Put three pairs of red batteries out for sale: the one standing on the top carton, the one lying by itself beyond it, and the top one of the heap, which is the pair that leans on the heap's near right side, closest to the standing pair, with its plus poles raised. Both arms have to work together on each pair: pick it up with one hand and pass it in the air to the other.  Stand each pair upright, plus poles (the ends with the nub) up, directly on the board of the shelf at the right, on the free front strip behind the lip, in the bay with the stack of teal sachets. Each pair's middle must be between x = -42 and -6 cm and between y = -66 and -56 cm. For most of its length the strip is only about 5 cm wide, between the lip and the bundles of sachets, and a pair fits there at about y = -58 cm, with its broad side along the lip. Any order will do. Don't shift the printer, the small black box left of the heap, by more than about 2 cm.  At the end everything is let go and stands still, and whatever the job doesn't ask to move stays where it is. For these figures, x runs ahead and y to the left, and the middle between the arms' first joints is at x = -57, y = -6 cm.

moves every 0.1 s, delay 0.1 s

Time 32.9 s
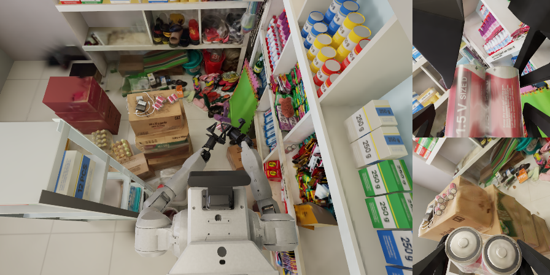C566 R532805412448540576567574507066e585800265 L528809411551481584570567473088e437797279

hold
R506496491 L490503490
R513493482500501499490 L481506478499499499500
R512495485 L482507480
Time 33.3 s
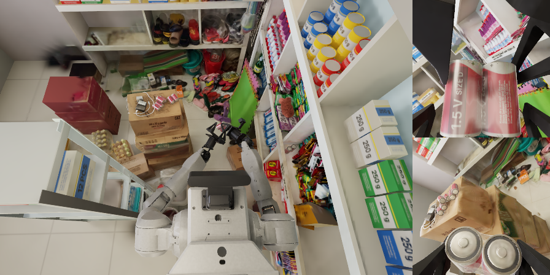C566 R533801410448538577567574508066e586800263 L526807409551480584570566474088e436797278

R519504483498504495490 L478513495494495497500
R527505480497508492490 L474508513491491494500
R521499484498506495490 L479502514493492494500
R522502483498506495490 L483500514493493493500
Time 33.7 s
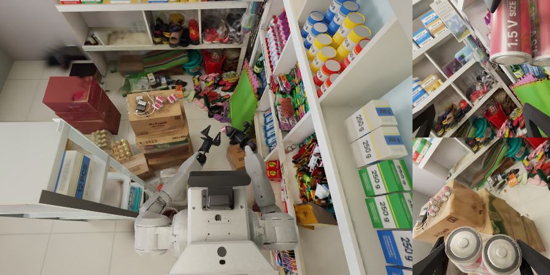C566 R542801404458543579572569501066e588800256 L515811411542485590576561475088e433798273

R526504481497508492490e509497479 L482503516491492492500
R522500483499507494490e509497481 L484503514492492493500
R526503482498507493490 L482503515492492493500
R529504480497509492490 L478504518490491491500
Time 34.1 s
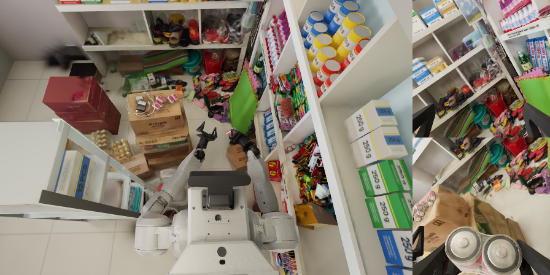C566 R551803398469549581578563492066e591799249 L508812417531491595583551477088e436799273

R523501484498507494490 L483504514492492493500
R523502483498507494490 L483503514492492494500
R528503480497509492490 L480505517490491492500
R525501483498507493490 L484503515492492493500
